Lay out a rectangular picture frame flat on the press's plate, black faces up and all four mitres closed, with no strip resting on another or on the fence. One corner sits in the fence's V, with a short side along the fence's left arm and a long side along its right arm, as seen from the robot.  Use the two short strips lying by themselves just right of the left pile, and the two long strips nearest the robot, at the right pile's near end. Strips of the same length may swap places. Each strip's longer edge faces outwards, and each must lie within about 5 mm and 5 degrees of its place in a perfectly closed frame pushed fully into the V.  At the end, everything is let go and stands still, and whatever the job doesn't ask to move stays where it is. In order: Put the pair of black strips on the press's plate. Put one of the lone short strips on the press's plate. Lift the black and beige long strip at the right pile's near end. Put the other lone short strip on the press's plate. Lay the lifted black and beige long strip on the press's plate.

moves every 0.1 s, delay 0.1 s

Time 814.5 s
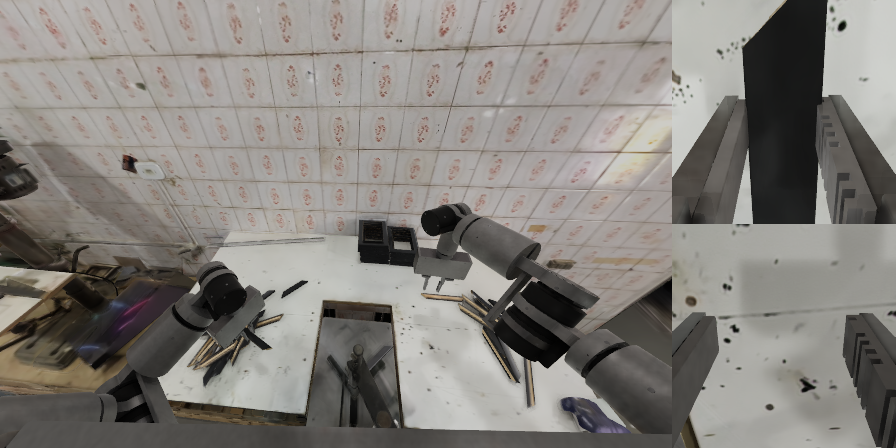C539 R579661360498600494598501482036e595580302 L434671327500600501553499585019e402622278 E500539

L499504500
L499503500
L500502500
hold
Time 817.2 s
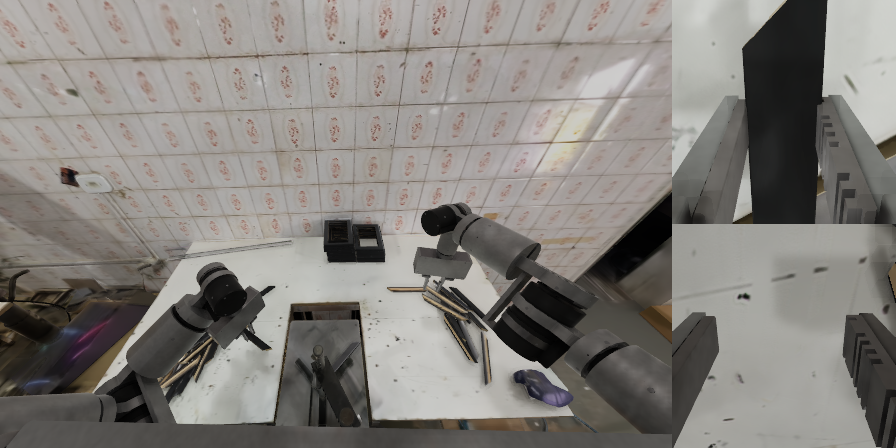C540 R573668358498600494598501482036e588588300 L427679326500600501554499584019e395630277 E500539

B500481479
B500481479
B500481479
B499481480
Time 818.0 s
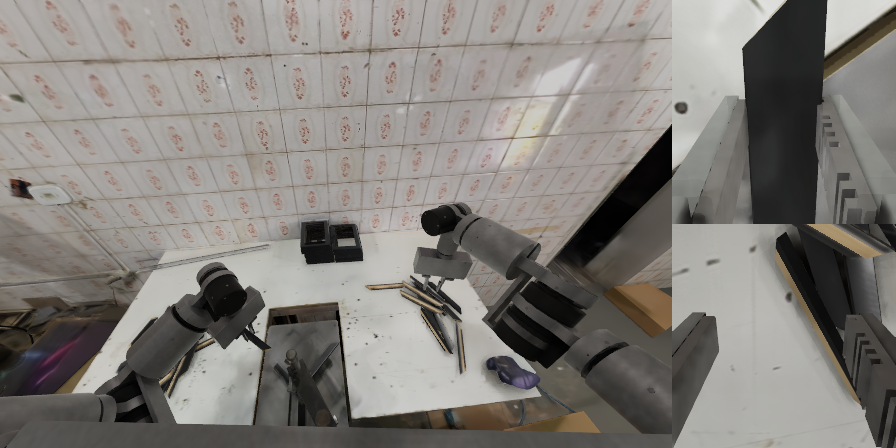C540 R580664360498600494598501482036e596583302 L434674328500600501554499584019e403625278 E500539

B498481479
B498481479
B499481479
B499481479
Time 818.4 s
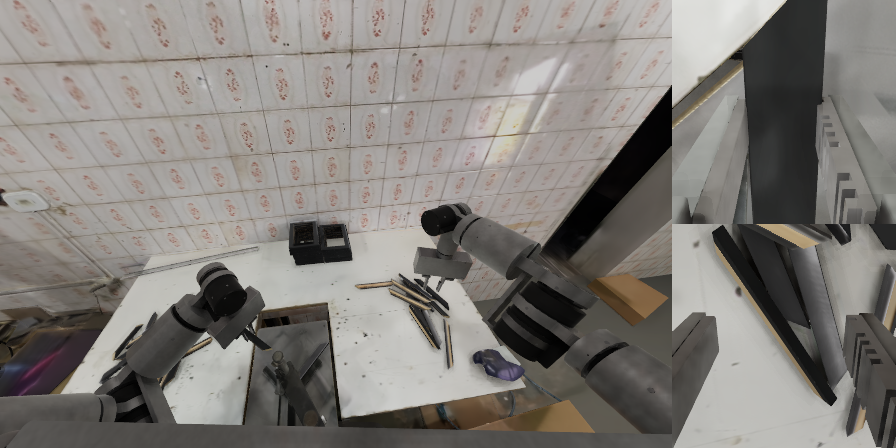C540 R575666362498600494598501482036e590585305 L429676331500600501554499584019e397627281 E500539

B499481480
B498481480
B498481480
B498481479
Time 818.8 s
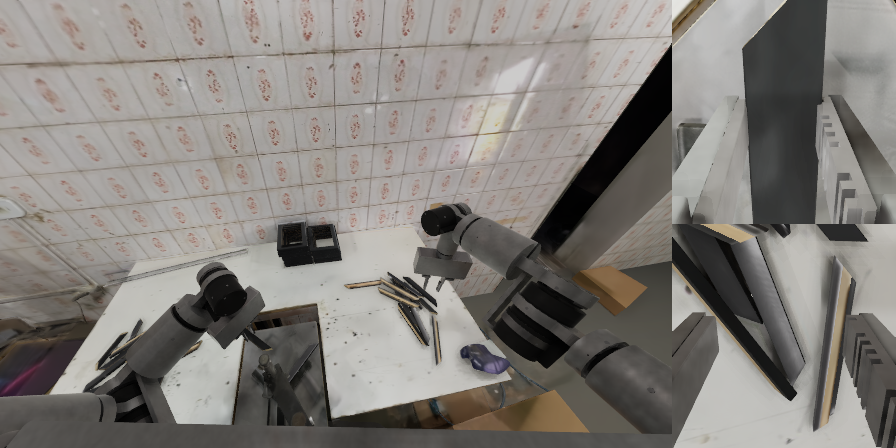C540 R578667362498600494598501482036e593587304 L432678330500600501554499584019e400629280 E500539

B498485485
B499490490
B499495495
hold
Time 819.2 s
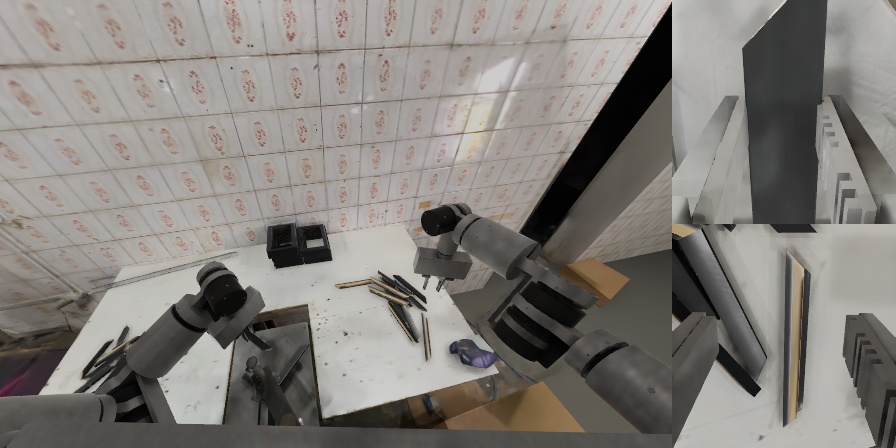C540 R576666362498600494598501482036e591586305 L431677331500600501554499584019e398628281 E500539

hold
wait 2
L505503505
L511506510
L517508516
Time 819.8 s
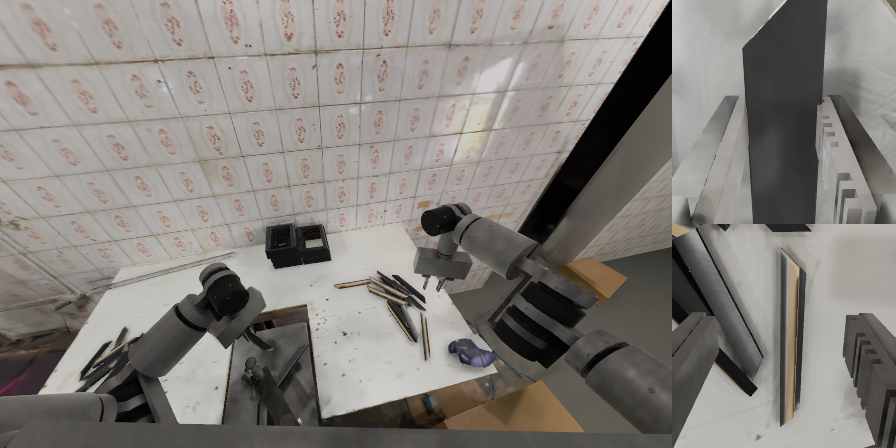C540 R576666362498600494598501482036e591586305 L431679332500600500554500584019e399627282 E500539

L522511520e505485520
L524512522500501500490e506483522
L522512523
L522515518
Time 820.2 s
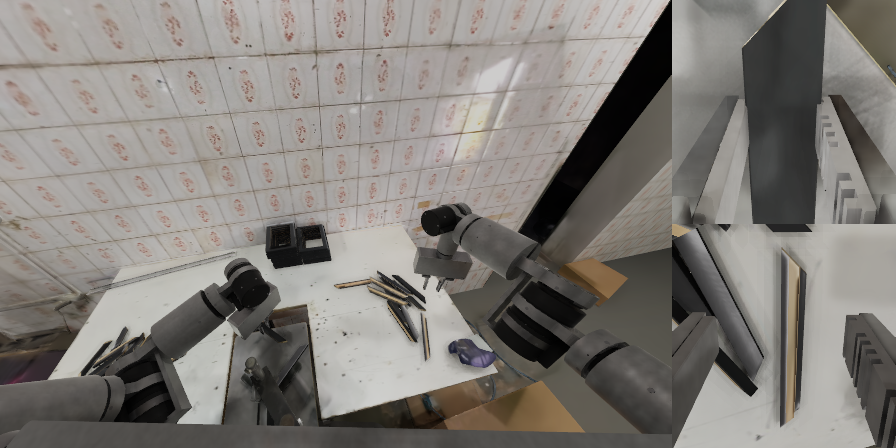C540 R576666362498600494598501482036e591586305 L439683339499600500554500584019e402622288 E500539

L521518513
L517518508e507489510
L514517504e503491508
L509513502
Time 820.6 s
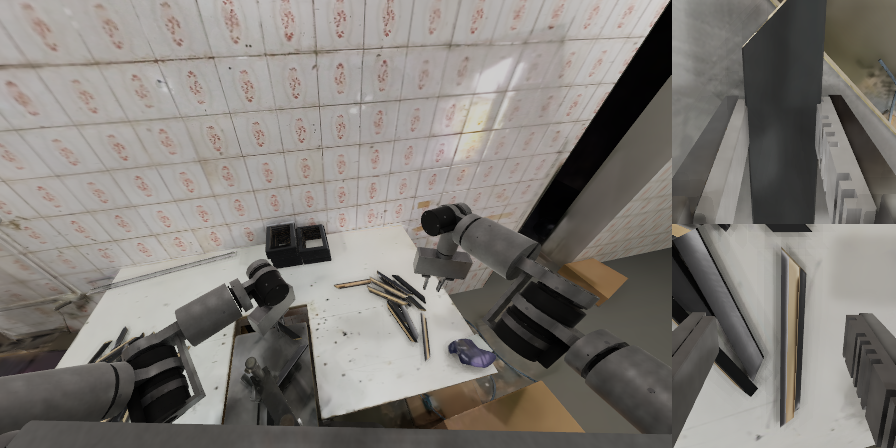C540 R576666362498600494598501482036e591586305 L449691345500600500555500584019e409617294 E500539

L505509501
L503504501
hold
hold
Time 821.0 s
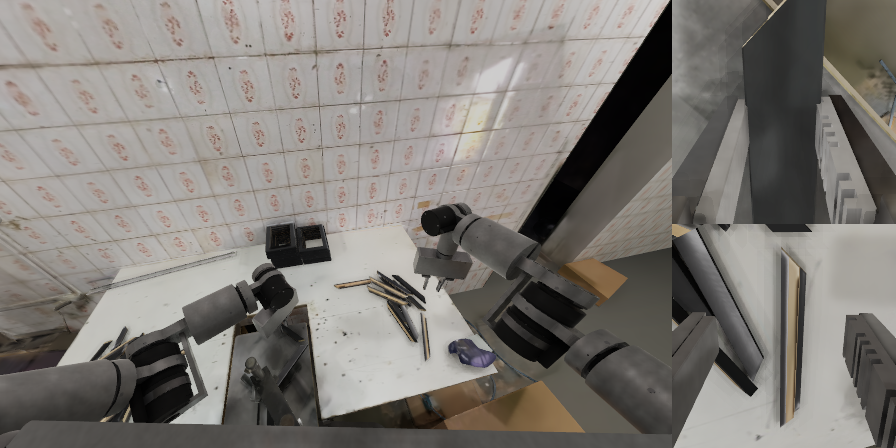C540 R576666362498600494598501482036e591586305 L451695345500600500554500584019e411615295 E500539

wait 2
L504501497
L508502495
L508502495501500500490
L506502495
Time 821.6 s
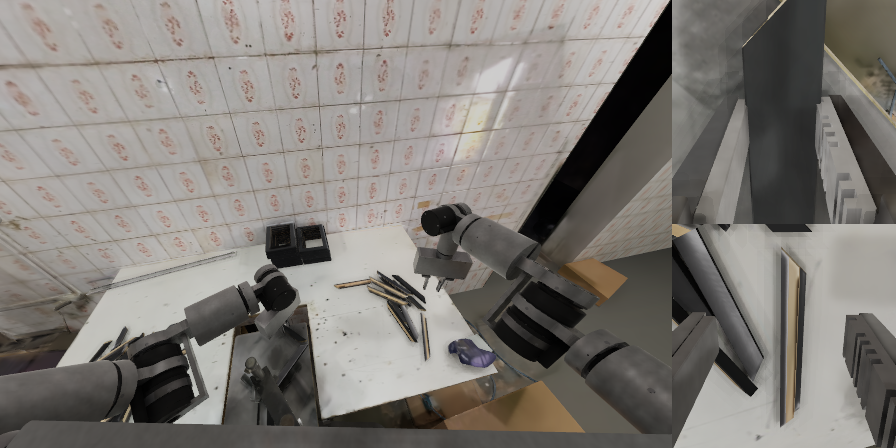C540 R576666362498600494598501482036e591586305 L453695344500600501555499584019e412615294 E500539

L503502495e494499503
L500501496e491498504
L498500498
hold
